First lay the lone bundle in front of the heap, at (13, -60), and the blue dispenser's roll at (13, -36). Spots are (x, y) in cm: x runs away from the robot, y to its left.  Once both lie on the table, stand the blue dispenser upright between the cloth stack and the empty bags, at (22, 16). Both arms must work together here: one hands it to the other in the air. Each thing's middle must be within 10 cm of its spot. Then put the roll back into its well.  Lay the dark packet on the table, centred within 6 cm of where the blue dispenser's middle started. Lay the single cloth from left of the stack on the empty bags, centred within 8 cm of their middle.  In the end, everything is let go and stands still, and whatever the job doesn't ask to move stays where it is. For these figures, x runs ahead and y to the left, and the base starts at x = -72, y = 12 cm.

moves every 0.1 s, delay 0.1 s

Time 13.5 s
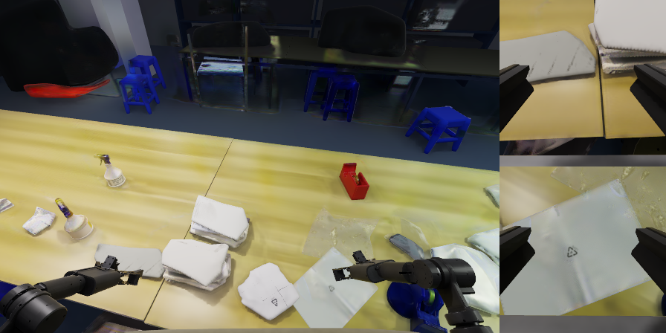C541 R584705350487588545596501527077e612640243 L401696345515581557597500475079e371633228 E500541

B519497506
B519497506
B519498506
B519498506
B518498506
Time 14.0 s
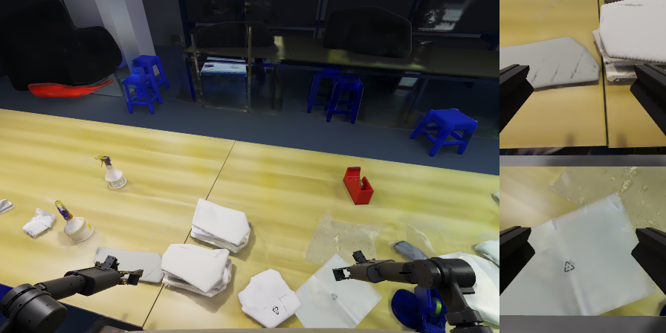C541 R580705348487588546597501525077e607639240 L397696346516581557596500473079e365633229 E500541

B518498506
B518498505
B519498506
B519498506
B519498506
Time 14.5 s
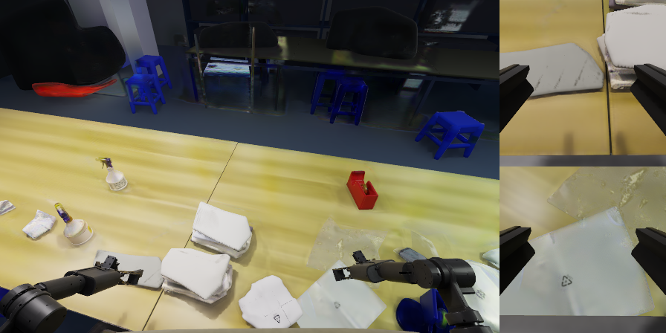C541 R581705348487588546597501526077e609640241 L399696344515581557597500474079e368633227 E500541

B519497506
B514498504
B509499502
hold
hold
